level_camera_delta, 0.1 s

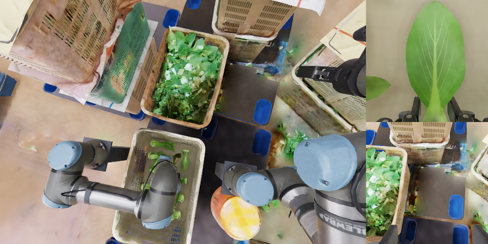R 353 456 216, 6 88 47, 99 2 -17, 88. L -113 1375 -229, 0 100 0, 5 0 100, 35. Camera 1533, -6 98 18, 100 6 0

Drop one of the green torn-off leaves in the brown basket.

L499502501500500500501
